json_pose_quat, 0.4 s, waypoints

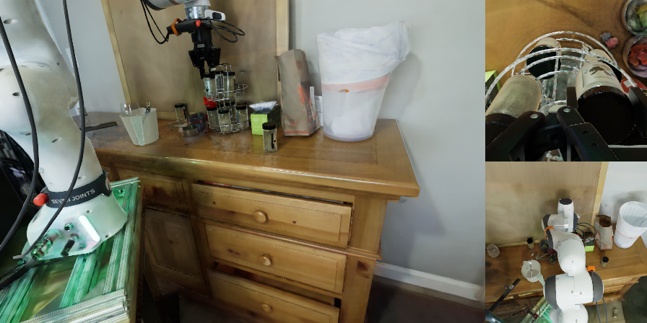R 405 364 226, -1 0 -100, -57 82 0, 44. Camera 228 -595 325, 25 86 -44, 94 -32 -10
{"arm": {"position": [0.405, 0.364, 0.226], "rotation": [0.006, 0.299, -0.954, 0.001], "gripper": 0.044}}

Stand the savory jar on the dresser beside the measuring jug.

{"arm": {"position": [0.357, 0.350, 0.280], "rotation": [0.001, 0.290, -0.957, 0.000], "gripper": 0.030}}
